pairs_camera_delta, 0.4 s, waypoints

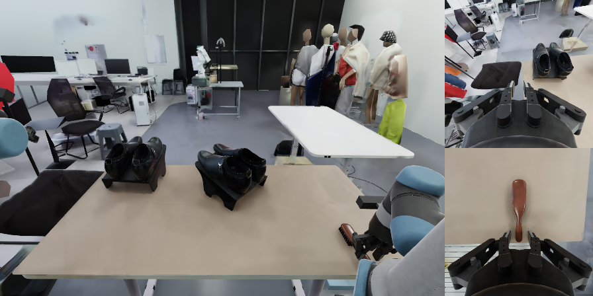R 417 304 601, 1 83 56, 100 2 -3, 40. L -594 -32 645, -6 30 95, 99 12 2, 22. Camera 583, 0 -90 -45

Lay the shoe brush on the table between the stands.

R: position x=-1 y=+13 z=+7 rotation rx=-0.2 ry=+0.0 rz=+0.1 grip=-1 | L: position x=+0 y=+0 z=+0 rotation rx=+0.0 ry=+0.0 rz=-0.1 grip=+1
